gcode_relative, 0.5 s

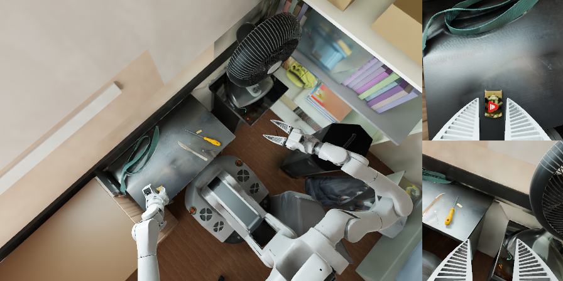R 420 -381 209, 83 14 -54, 31 -92 25, 72. L 605 250 62, 33 -9 -94, -25 -97 0, 40. Camera 415 35 1300, 15 -15 -98, -70 -71 0

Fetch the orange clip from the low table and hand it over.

T1 G91 G1 X11.4 Y-8.6 Z-26.0 A0.3 B2.5 C1.7 S72.1
